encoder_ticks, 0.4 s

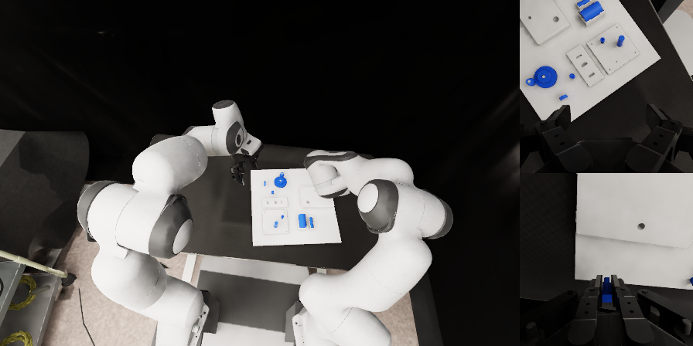R joints -36 32 39 -131 50 189 58, 608 -273 76, 49 16 -86, -31 95 0, 11. L joints -13 3 -2 -125 -19 120 67, 477 60 234, -19 -25 -95, -89 45 6, 85. Camera -81 -23 1156, 53 4 -85, 10 -100 2
1636,2415,2496,562,2622,4202,2707,11,1897,2087,2028,629,1827,3410,2812,85

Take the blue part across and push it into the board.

1864,2221,2254,498,2494,4007,2851,0,1896,2242,2004,798,1784,3356,2882,85
